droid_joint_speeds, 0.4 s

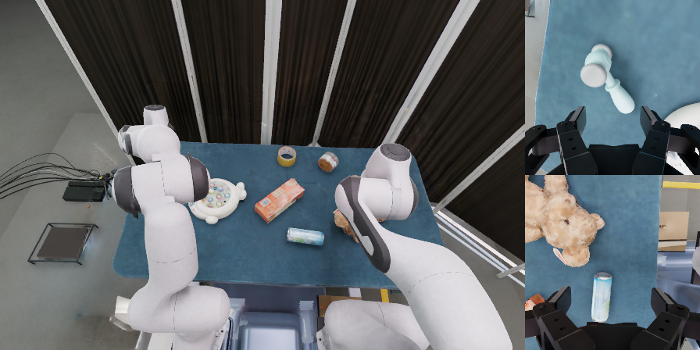R joints 0 -40 1 -154 0 113 45, 331 -250 304, 0 -2 -100, -100 -1 0, 85. L joints 4 32 19 -101 0 119 -49, 551 508 114, -26 9 -96, 41 -89 -19, 59. Camera -121 48 1141, 57 2 -82, 7 -100 2

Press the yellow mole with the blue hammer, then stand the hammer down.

[0.00, 0.00, 0.00, 0.00, 0.00, 0.00, 0.00, 0.00, -0.05, -0.26, 0.04, -0.54, -0.07, 0.66, -0.39, 0.30]
